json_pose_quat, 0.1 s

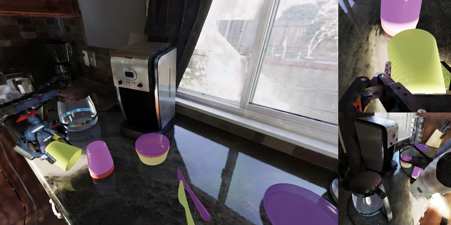R 362 178 65, 30 -54 -79, -86 -52 3, 67. Camera 285 -338 426, 67 57 -47, 65 -76 1
{"arm": {"position": [0.362, 0.178, 0.065], "rotation": [0.172, 0.825, -0.461, 0.279], "gripper": 0.067}}

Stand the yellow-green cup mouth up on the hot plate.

{"arm": {"position": [0.377, 0.192, 0.064], "rotation": [0.221, 0.776, -0.448, 0.385], "gripper": 0.027}}
